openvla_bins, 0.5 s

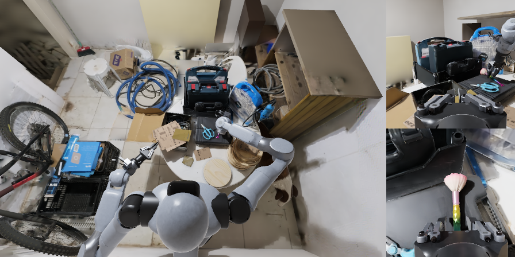R 222 -16 1298, 13 3 99, 93 33 -14, 40. L -227 95 1049, 61 -60 53, 78 58 -24, 8. Camera 1247, 2 -41 -91

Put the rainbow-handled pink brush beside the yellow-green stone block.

127 127 127 129 127 129 0 128 128 128 128 128 128 23
